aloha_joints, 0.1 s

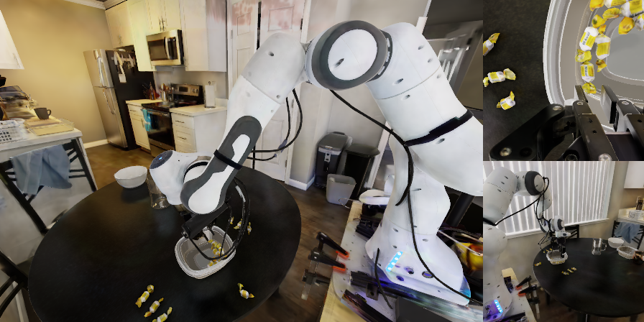R joints 29 40 -2 -105 -16 130 56, 533 223 56, -8 -32 -94, 24 91 -33, 22. Camera 139 592 578, 51 -76 -41, -83 -56 0
[0.507, 0.702, -0.032, -1.828, -0.285, 2.276, 0.971, 0.25]

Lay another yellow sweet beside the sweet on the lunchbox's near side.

[0.508, 0.709, -0.032, -1.831, -0.283, 2.284, 0.973, 0.26]
